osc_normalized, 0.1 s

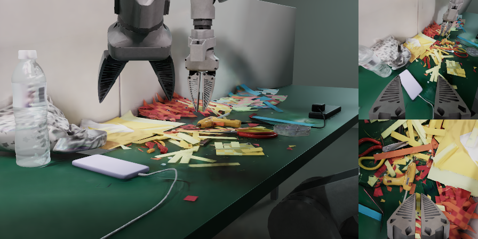R 611 -57 50, 3 -2 -100, 93 36 2, 15. L 464 433 147, 45 -46 -76, -71 -70 0, 119. Camera -28 1022 239, 55 -82 -18, -83 -55 0

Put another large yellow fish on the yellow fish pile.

[0.000, 0.000, 0.000, 0.000, 0.000, 0.000, 1.00, 0.000, 0.000, 0.000, 0.000, 0.000, 0.000, -0.98]
